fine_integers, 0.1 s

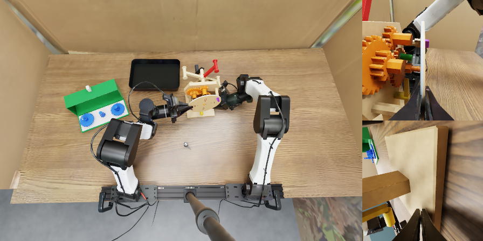R 407 -119 24, -10 83 -55, 0 -55 -83, 0. L 349 0 162, 17 -99 3, -99 -17 4, 4. Camera 33 34 893, 33 1 -94, -1 -100 -1
40711,-11933,2391,-21558,-531,1037,0,34924,1,16232,13271,-10745,13167,418

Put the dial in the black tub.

40334,-13361,-196,-22523,-601,1315,0,33570,-137,16388,12307,-11605,12723,0
